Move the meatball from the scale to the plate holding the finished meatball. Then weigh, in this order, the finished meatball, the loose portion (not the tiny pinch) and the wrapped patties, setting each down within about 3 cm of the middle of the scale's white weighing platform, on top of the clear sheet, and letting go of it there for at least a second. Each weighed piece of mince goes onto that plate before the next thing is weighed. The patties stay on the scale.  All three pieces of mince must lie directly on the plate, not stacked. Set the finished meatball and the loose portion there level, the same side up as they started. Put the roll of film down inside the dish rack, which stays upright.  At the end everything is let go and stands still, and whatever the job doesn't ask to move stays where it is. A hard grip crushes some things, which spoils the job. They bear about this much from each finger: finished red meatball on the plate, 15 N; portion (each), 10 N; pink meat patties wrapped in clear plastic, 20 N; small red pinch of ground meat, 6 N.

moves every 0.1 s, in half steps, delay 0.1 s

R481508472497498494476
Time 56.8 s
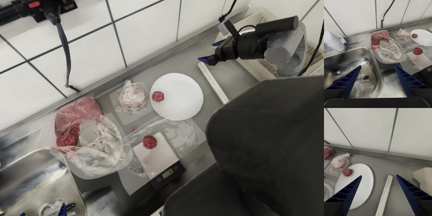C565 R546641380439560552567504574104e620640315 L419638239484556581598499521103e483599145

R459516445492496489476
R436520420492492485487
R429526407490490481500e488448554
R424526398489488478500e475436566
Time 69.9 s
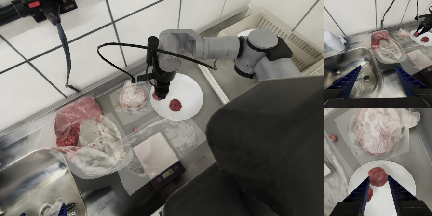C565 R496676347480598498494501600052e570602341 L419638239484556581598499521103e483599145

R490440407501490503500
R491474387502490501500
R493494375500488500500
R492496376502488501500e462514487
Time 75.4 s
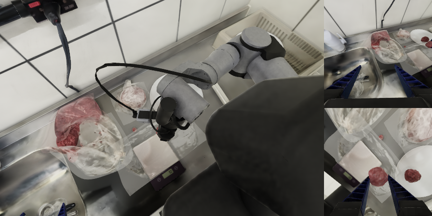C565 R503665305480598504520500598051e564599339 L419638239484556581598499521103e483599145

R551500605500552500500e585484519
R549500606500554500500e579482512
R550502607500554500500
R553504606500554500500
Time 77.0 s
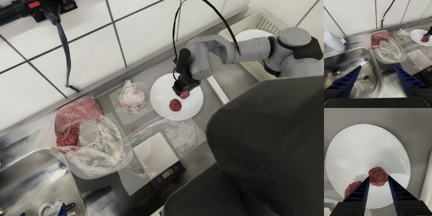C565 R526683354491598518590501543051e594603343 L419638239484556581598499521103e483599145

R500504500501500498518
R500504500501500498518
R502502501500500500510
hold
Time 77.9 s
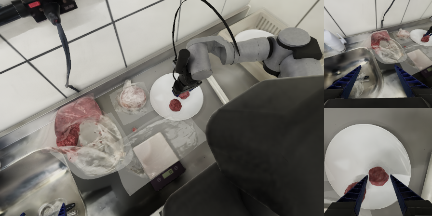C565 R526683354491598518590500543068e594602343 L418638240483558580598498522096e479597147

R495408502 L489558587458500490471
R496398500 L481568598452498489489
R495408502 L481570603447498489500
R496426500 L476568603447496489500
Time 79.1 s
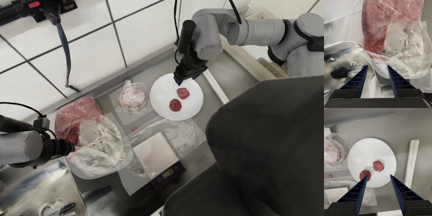C565 R526659354491598518590500544068e594592343 L409669282493598520595500530060e428578211

hold
L498524499501502498494
L498548499499506497494
L502554496
L502548501500504500500
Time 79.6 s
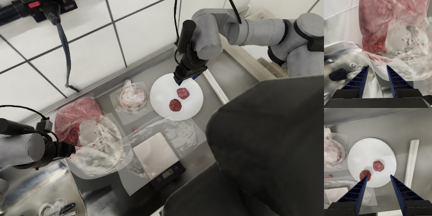C565 R526659354491598518590500544068e594592343 L408675282495598520596499528055e427580212

L500538500
L501532498
L500528500
L500528500
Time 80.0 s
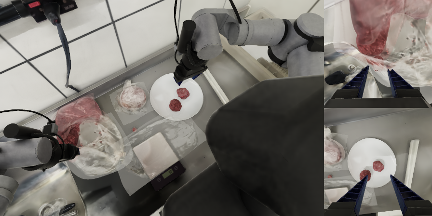C565 R526659354491598518590500544068e594592343 L408682282495598520596499527055e427583214

L500516500
L500504500
hold
hold
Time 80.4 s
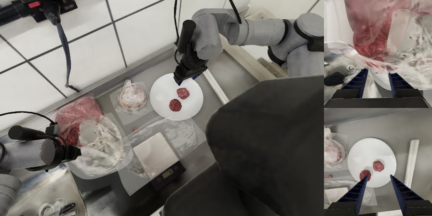C565 R526659354491598518590500544068e594592343 L408685281495598520596499527055e427584215

L499500502500500500495
L499502502500500500495
L502502501500500500495
L502500501500500500495
L500500500500500500495
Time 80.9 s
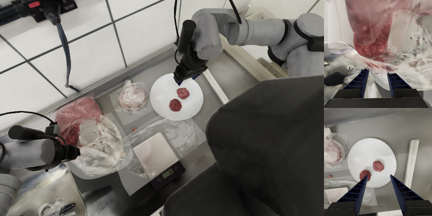C565 R526659354491598518590500544068e594592343 L408685282495598520596499527049e427584215

L500500500500500500495
L500500500500500500495
L500500500500500500495
L500500500500500500495
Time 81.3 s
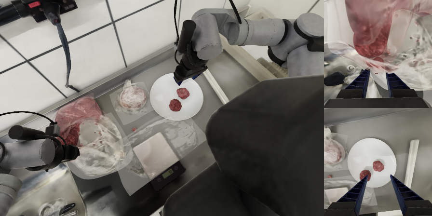C565 R526659354491598518590500544068e594592343 L408685282495598520596499527042e427584215

L500500500500500500495
L500500500500500500495
L500500500500500500495
L500500500500500500495
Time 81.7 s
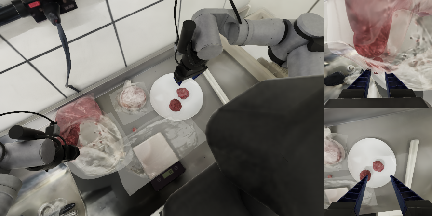C565 R526659354491598518590500544068e594592343 L408685282495598520596499527037e427584215

L500500500500500500495
L500500500500500500495
hold
L503466499500500500508
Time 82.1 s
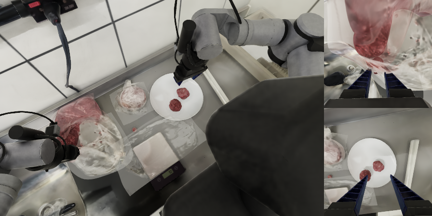C565 R526659354491598518590500544068e594592343 L408685282495598520596499527035e427583215

L506434501
L519402507
L535390507502498501500
L572418508502496501500
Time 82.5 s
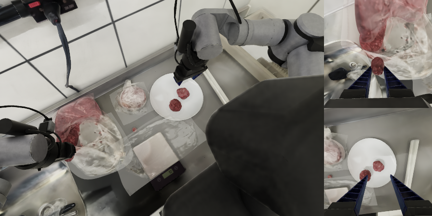C565 R526659354491598518590500544068e594592343 L411671281495598519596500528034e428579211

L605452507503496499500
L623480503500500500500
L623492503500498500500
L628498501
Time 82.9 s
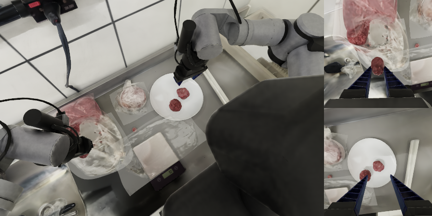C565 R526659354491598518590500544068e594592343 L432662282494598520594499533034e430574209

L623498501500500500500
L624498503501498503500
L623498501
L623498501500502500500
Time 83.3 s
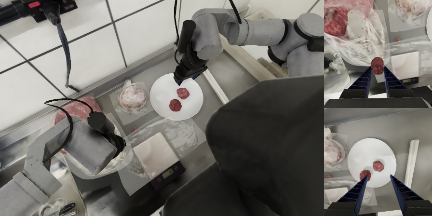C565 R526659354491598518590500544068e594592343 L458662282493598519593499537034e431571219

L621498502500498500500
L618508502
L616520502502500501500
L583550500
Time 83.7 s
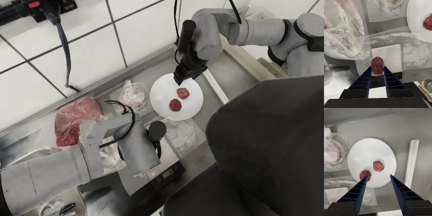C565 R526659354491598518590500544068e594592343 L483664282492598519592499540034e437569238

L552574500500500500500
L522570491
L509552496
L502538501
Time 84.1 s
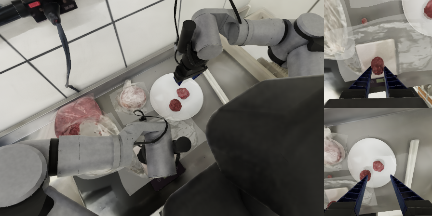C565 R526659354491598518590500544068e594592343 L493676283492598520592499540034e443575254

L503530499
L500516500
L500506500
hold
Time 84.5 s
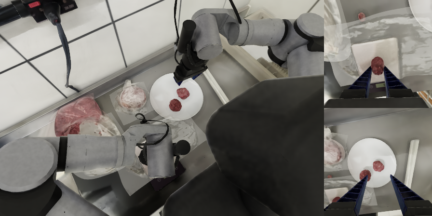C565 R526659354491598518590500544068e594592343 L493681282492598519592499540034e443578256

hold
hold
L500500500500500500518
L500500500500500500518
L500500500500500500510
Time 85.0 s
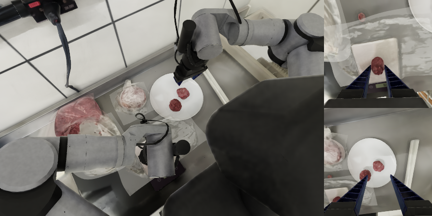C565 R526659354491598518590500544068e594592343 L493681283492598519592499540046e443578256

hold
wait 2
R485504468500500500495 L495466497
R470506437500502500495 L488432496
R455510405500498500495 L458414494504498502500
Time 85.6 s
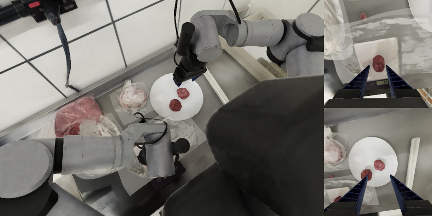C565 R524659350491598518591500542065e591592343 L492677282492598518591500541051e442576252

R449512390 L428414483504494502500
R446512382501498498500 L404438473504490502500
R448512383e405490487 L390462468505490503500
R447512385e403484479 L383474460502490501500
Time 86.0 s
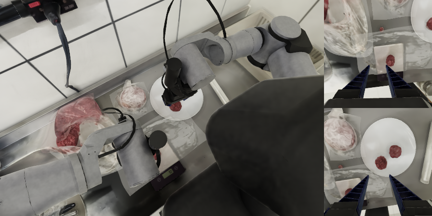C565 R514661327492598518592500540062e576594342 L476662278490597521590500544051e435568230

R447512385500498500500 L383476460500490500500
R448512383500500500500 L383476464502488501500
R447510385 L384478463504488502500
R450514393502500501500e402484441 L390478464502488501500
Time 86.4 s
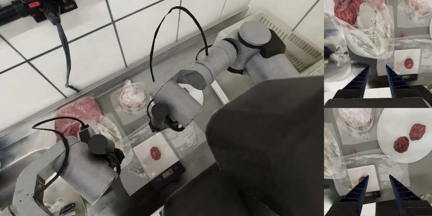C565 R502664303492598518592500540062e555593335 L451657270488597521587500549051e432570202

R452518401e414482435 L396480466500488500500
R466526431 L416482475502492501500
R477534452501502498500 L437488479502492501500
R490522479 L470494489
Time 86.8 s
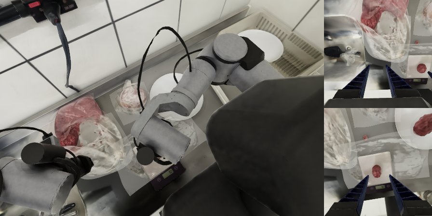C565 R494668285492598519592500539062e539591325 L432653264486597522584500554051e435573188

R497508492e494492495 L491498495
Re500490500
hold
hold
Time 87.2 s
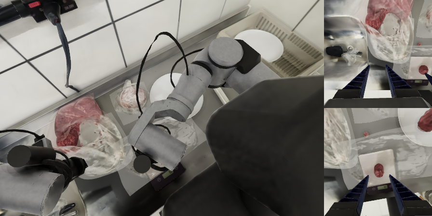C565 R493670283492598519592500539062e537592322 L429652263485596522583500555051e435573187

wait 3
R500522500499500502495
R500544500499500502495
R505544498498500499495
R505536496498500499495
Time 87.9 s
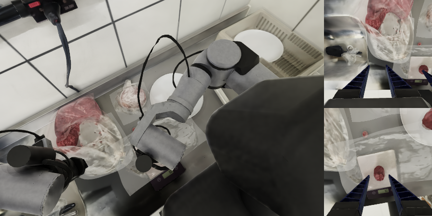C565 R493675284491598519593501538057e537594323 L429652263485597521583500555051e435573187

R502532496500500500495
R502532496
R502518496
R502506496
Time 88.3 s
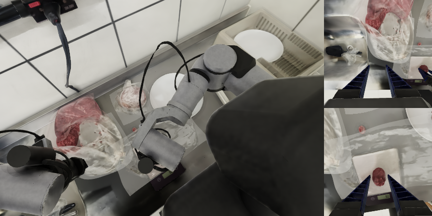C565 R493681284492598519593501538052e537597322 L429652263485597521583500555051e435573187

hold
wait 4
R500500500500500500495
R500502500500500500495
R500502500500500500495
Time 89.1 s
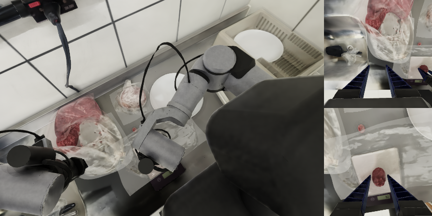C565 R493682283492598519593501538049e537598322 L429652263485597521583500555051e435573187

R500500500500500500495
R500500500500500500495
R500500500500500500495
R500500500500500500495
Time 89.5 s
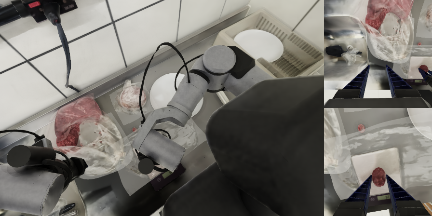C565 R493682283492598519593501538043e537598322 L429652263485597521583500555051e435573187

R500500500500500500495
R500500500500500500495
R500500500500500500495
R500500500500500500495
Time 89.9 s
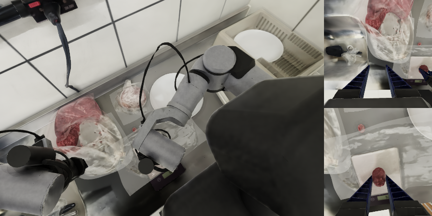C565 R493682283492598519593501538037e537598322 L429652263485597521583500555051e435573187

R500500500500500500495
R500500500500500500495
hold
R501466507500500500508
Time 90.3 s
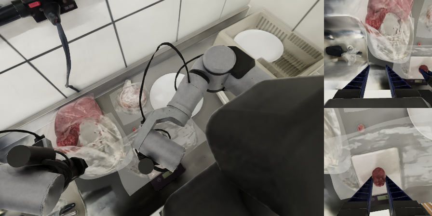C565 R493682283492598519593501538035e537597323 L429652263485597521583500555051e435573187

R503430513
R503418551501488503500
R511424582499478502500
R520454609500480500500
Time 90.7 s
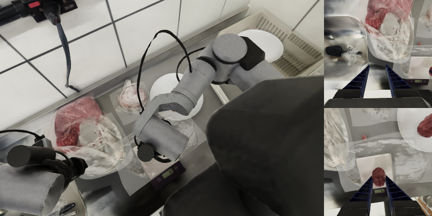C565 R495669290491598518590500544035e543592327 L429652263485597521583500555051e435573187

R520484618502480501500
R524500623500480500500
R526500624500480500500
R525500626500482500500
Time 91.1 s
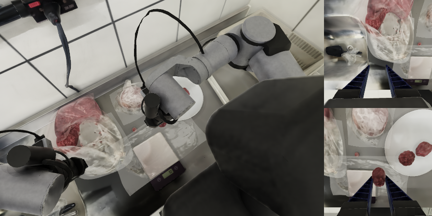C565 R499665315488598517581500559035e560589338 L429652263485597521583500555051e435573187

R523500625499482502500
R523506625499482502500
R523512625500482500500
R519544593498484499500e532540508
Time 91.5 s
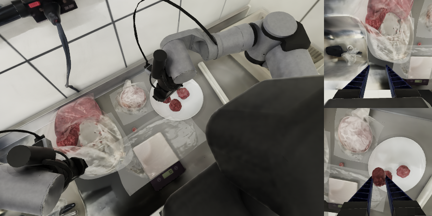C565 R504666341485598515569500572035e574591342 L429652263485597521583500555051e435573187

R515574566498488499500e519556503
R509574530498494499500
R503556511
R499542502
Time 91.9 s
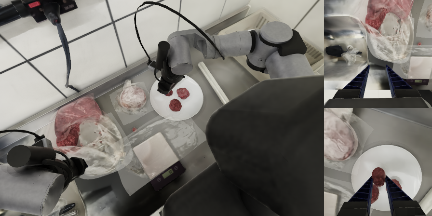C565 R506679353484598513564500577035e578599343 L429652263485597521583500555051e435573187

R503534504
R503516504
R502504501
hold
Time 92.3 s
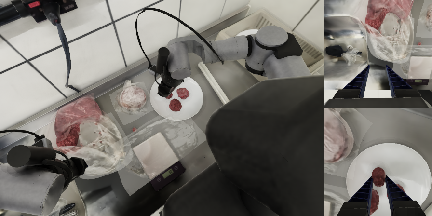C565 R506684353484598513564500577035e577602342 L429652263485597521583500555051e435573187

hold
R499500502500500500518
R499502502500500500518
R500500500500500500510
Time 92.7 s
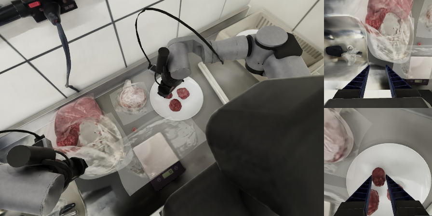C565 R506685353484598513564500577046e577602342 L429652263485597521583500555051e435573187

hold
hold
hold
R497466501500500500540
R494432499500500500540
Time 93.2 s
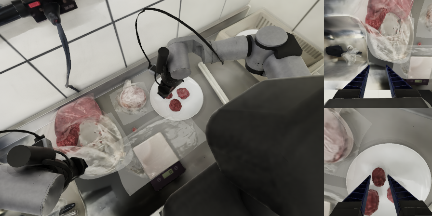C565 R507684353485598513564500577059e577601342 L429652263485597521583500555051e435573187

R472412501504520505538
R461412498508540506519
R433436490509546505507
R414460492509550505500
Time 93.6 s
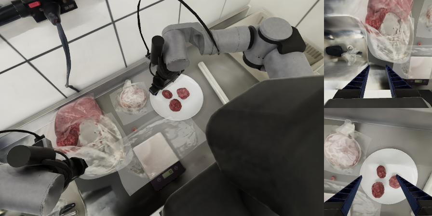C565 R500668353486597519578499562102e571594341 L429652263485597521583500555051e435573187

R407484492509550505500e394506461
R408494495510552503500e390510448
R409502489507552504500
R411502494509552505500
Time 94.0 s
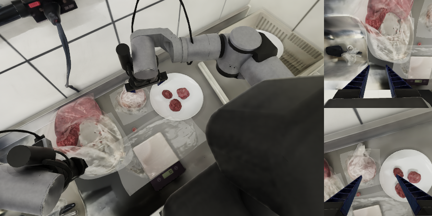C565 R481665350492595529596499529103e549595332 L429652263485597521583500555051e435573187

R433516499505540503500
R451524499504528502500
R480516508503516499500
R495502504
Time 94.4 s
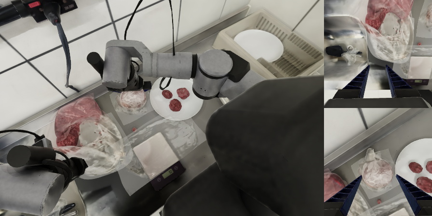C565 R468669349498594534600500504103e532596316 L429652263485597521583500555051e435573187

R502498505
hold
hold
R497522492502504501500
R497544485502508501500
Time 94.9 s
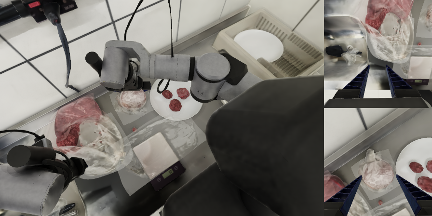C565 R468669349499594535600500502103e530597314 L429652263485597521583500555051e435573187

R498550486
R500542496
R504530502
R504524500
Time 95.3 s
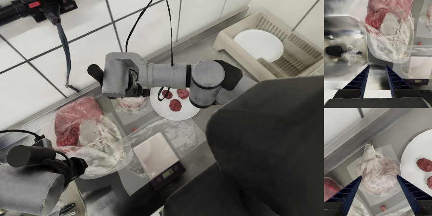C565 R467677347500594535600501499103e529601312 L429652263485597521583500555051e435573187

R502520501
R500522500
R504514502
R504508502
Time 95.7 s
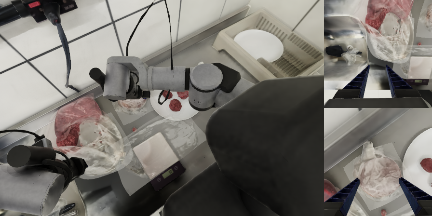C565 R467681347500594535600501499104e528603311 L429652263485597521583500555051e435573187

R504506500
R504504502
R503504499
R504504500
R503504499
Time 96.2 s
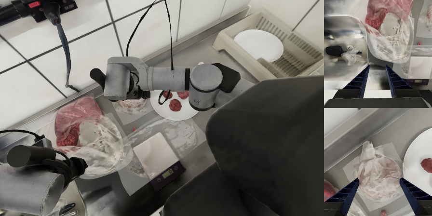C565 R467681347500594535600501499104e528603311 L429652263485597521583500555051e435573187

R503502499
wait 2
R500500500498502499494
R500500500498502499494
R500498500500502500487
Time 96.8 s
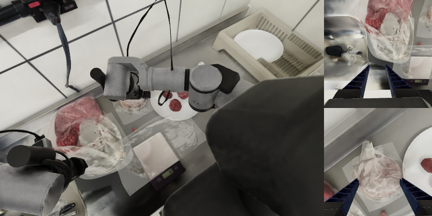C565 R467682347500594535600500499102e528604311 L429652263485597521583500555051e435573187

R498498499500500500487
R497498501500498500487
R499498502500500500487
R499498502500500500494
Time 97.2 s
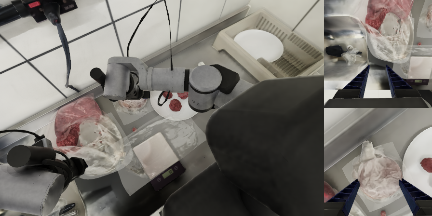C565 R467682347501594535600500499098e528604310 L429652263485597521583500555051e435573187

R498498499500500500494
R498498499499500502494
R498498499499500502504
hold
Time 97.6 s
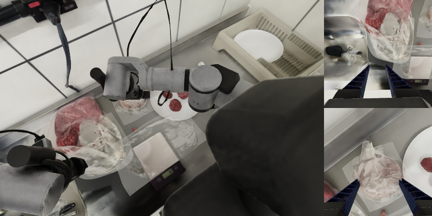C565 R467682347500594534600500499098e528603311 L429652263485597521583500555051e435573187

hold
hold
R502474496
R505448491
R509430466502502501500
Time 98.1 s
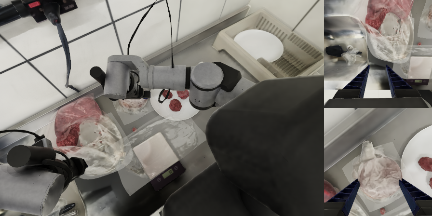C565 R468679346501594534600500498098e529602313 L429652263485597521583500555051e435573187

R517428441502506501500
R524454418500506500500
R532480408500506500500
R538496400500506500500
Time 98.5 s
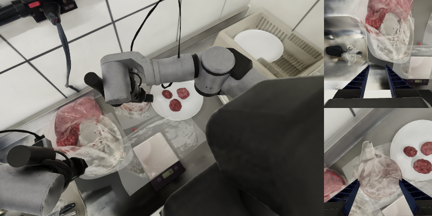C565 R473667334503594535600500490098e534596319 L429652263485597521583500555051e435573187

R539498403500508500500e507480508
R539500403500506500500e500474500
R538496409503506499500
R542498407501508498500
